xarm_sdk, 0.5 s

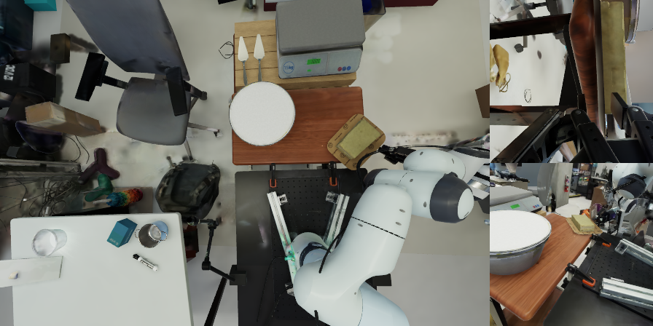R 424 -336 3, 47 86 -19, 15 13 98, 31. Camera 298 204 844, 8 8 -99, 0 -100 -8
arm.set_servo_cartesian([424.0, -336.2, 2.9, 100.7, -3.8, 150.6])
arm.set_gripper_position(307)

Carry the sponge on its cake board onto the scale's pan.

arm.set_servo_cartesian([435.4, -310.8, 5.6, 101.3, -3.0, 149.5])
arm.set_gripper_position(314)
